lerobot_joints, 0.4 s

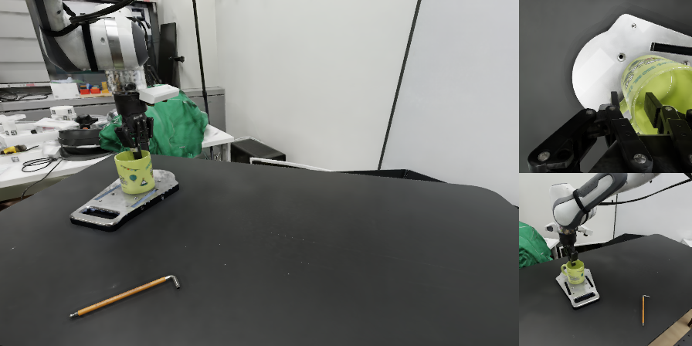R joints -9 51 35 -86 -34 125 -56, 668 218 106, -1 -4 -100, -100 -5 1, 33. Camera 72 -242 374, 88 18 -43, 21 -98 2
{"j1.pos": -9.1, "j2.pos": 50.9, "j3.pos": 35.5, "j4.pos": -85.7, "j5.pos": -34.2, "j6.pos": 124.6, "j7.pos": -56.1, "grip.pos": 38}

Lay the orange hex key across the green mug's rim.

{"j1.pos": -18.6, "j2.pos": 37.2, "j3.pos": 41.3, "j4.pos": -101.7, "j5.pos": -30.5, "j6.pos": 126.8, "j7.pos": -60.3, "grip.pos": 39}
